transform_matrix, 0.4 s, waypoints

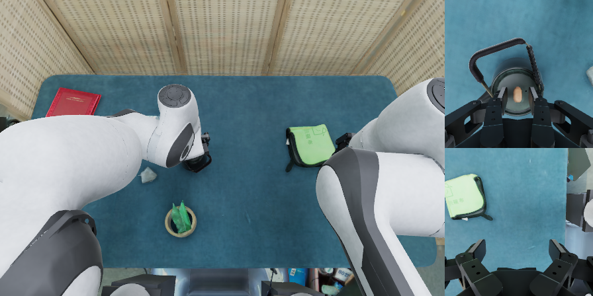R 334 -253 323, 1 0 -100, -100 2 -1, 85. L 475 109 83, 0 0 -100, -35 94 0, 30. Camera 167 -6 888, 37 1 -93, 5 -100 0
right matrix: -0.024 -1.000 0.008 0.334 -1.000 0.023 -0.003 -0.253 0.003 -0.008 -1.000 0.323; gripper: 0.085
left matrix: -0.936 -0.352 0.001 0.475 -0.352 0.936 0.005 0.109 -0.002 0.004 -1.000 0.083; gripper: 0.030

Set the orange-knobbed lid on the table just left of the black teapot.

left matrix: -0.936 -0.352 0.001 0.476 -0.352 0.936 0.005 0.109 -0.003 0.004 -1.000 0.082; gripper: 0.000
